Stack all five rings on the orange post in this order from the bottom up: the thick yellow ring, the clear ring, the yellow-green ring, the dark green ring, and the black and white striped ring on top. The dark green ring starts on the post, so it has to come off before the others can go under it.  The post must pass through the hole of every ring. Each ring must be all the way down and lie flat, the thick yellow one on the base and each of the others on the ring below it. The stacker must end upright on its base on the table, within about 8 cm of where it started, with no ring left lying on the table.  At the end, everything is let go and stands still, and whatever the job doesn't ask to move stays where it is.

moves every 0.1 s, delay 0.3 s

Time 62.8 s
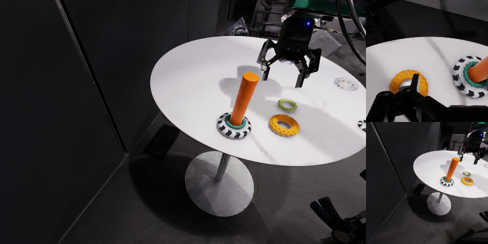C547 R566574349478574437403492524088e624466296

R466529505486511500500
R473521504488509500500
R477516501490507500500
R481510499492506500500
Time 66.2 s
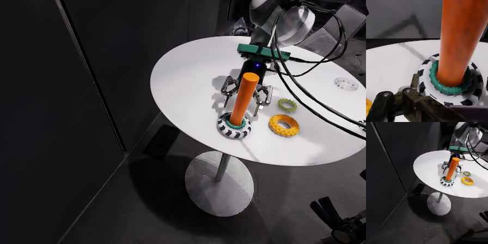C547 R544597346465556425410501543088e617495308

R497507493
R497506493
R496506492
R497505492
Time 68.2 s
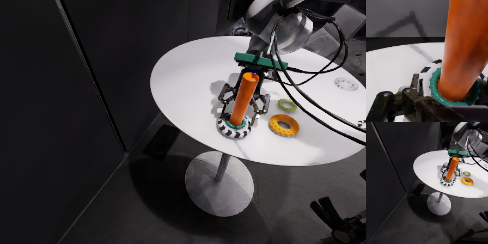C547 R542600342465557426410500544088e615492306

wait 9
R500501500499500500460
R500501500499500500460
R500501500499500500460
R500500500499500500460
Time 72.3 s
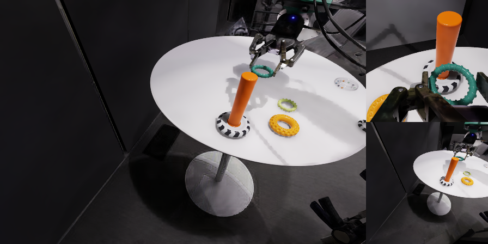C547 R558571364447555436424501565065e630478306

R503533505502508499490
R504536504502507499490
R504538505502507500490
R504540506503507500490
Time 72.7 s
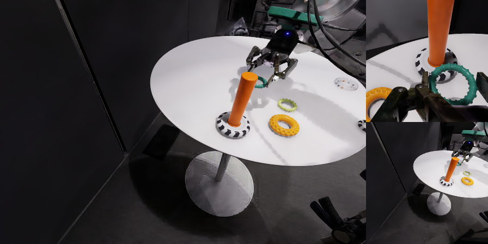C547 R558581366442555440429502571065e630482308

R504535505503506499490
R504531503503504499490
R503526502503503499490
R502522502503502499490
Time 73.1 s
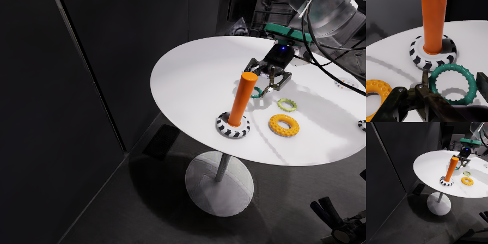C547 R558592367438555444434502575065e630486310

R502519502503502499490
R501517503503501499490
R501514503503501500490
R500513504503501500490
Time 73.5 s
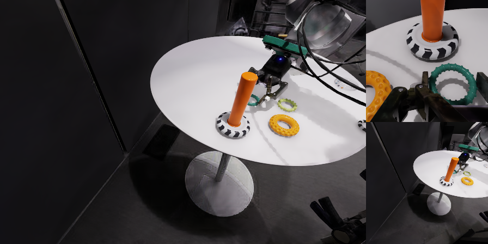C547 R559599367437555445436502577065e630489311

R500513504503501500490
R501513504503501499490
R501511504503501499490
R500508504503500499490
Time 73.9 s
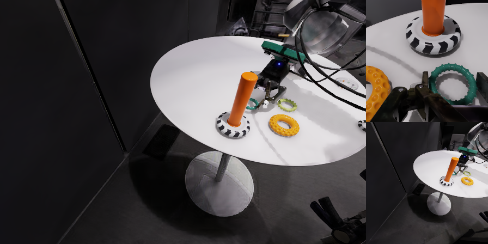C547 R559602367436555446436502577065e630491312

R500505505503500499490
R500504505503500500490
R500503504503500499490
R500503503503500499490
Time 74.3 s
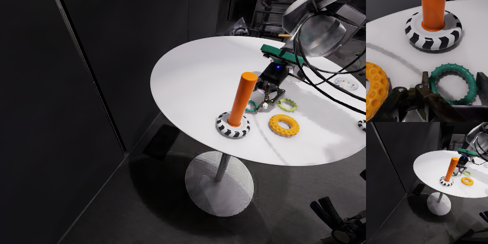C547 R559604367436555446436502577065e629493312

R500503502
R500502501
hold
hold
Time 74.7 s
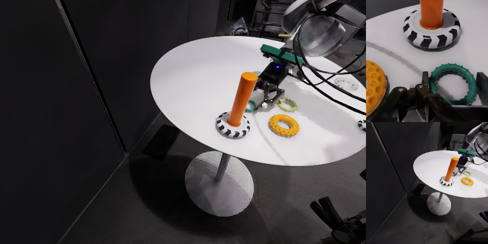C547 R559605368436556447437501577065e629493312

R502500498
R502499499
R502499498
R502499498
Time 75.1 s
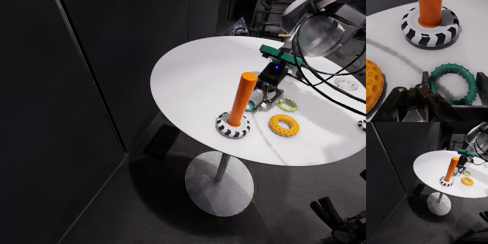C547 R558605368437557447436501577065e629493312

R502499498500500500522
R502499498500500500522
R502499498500500500522
R501498498500500500515
R507490505500500500507
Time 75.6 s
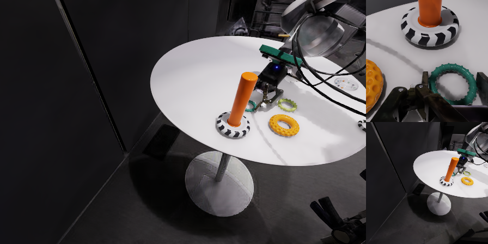C547 R559606368437557447436501577072e629493312

R514483511
R527477512
R537473509499499501500
R533478502498498501500
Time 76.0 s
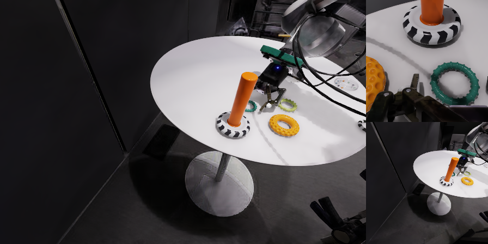C547 R560605369437558448437500577088e630492312

R537482490497496501500
R539487480497494500500
R541490473498493500500
R543492467498493500500
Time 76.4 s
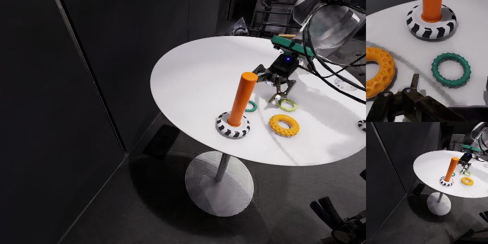C547 R569599373435558450438499578088e633488311

R542493464498493500500
R538493464498493499500
R530493470498494499500
R522496472498495499500
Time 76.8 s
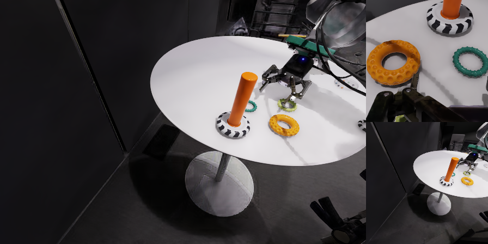C547 R580599367437558448435499576088e636483310

R516498475498495500500
R513501477498495500500
R511503481499496499500
R510503485499496499500
